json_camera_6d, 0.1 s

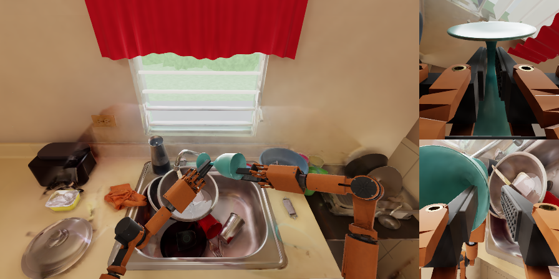R 112 117 670, -70 3 71, 54 69 49, 25. L -6 95 746, 63 -66 41, -49 -75 -45, 9. Base. Camera 761, 0 -81 -59
{"right": {"position": [0.112, 0.117, 0.670], "rotation": [0.473, -0.727, 0.498, 0.535, 0.686, 0.493], "gripper": 0.025}, "left": {"position": [-0.006, 0.095, 0.746], "rotation": [-0.602, -0.080, 0.795, -0.492, -0.747, -0.448], "gripper": 0.009}, "base": [0.000, 0.000, 0.000]}

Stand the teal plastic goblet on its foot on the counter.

{"right": {"position": [0.110, 0.117, 0.668], "rotation": [0.476, -0.718, 0.508, 0.526, 0.695, 0.491], "gripper": 0.000}, "left": {"position": [-0.006, 0.098, 0.747], "rotation": [-0.597, -0.071, 0.799, -0.497, -0.749, -0.438], "gripper": 0.000}, "base": [0.000, 0.000, 0.000]}
